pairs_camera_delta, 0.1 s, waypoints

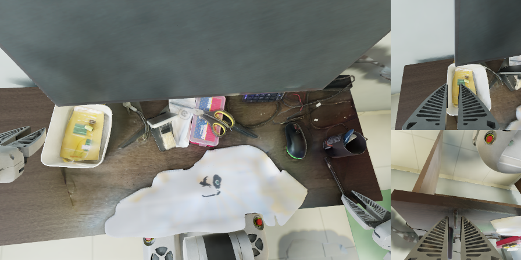R 481 211 775, -32 -48 82, -93 30 -20, 27. L -359 7 555, -4 -32 95, 99 11 7, 25. Camera 772, 11 -29 -95

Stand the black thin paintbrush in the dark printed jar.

R: position x=-1 y=+0 z=+7 rotation rx=+1.1 ry=+0.1 rz=-0.1 grip=-1 | L: position x=+1 y=-1 z=-1 rotation rx=-0.1 ry=-0.1 rz=+0.0 grip=+1
